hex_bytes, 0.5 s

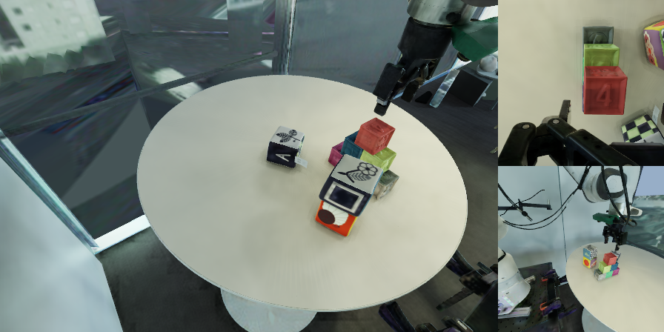R 297 299 465, -1 100 1, -82 0 -57, 87. Camera 523, 0 71 70, 100 0 0

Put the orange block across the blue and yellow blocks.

80F800807800800800002
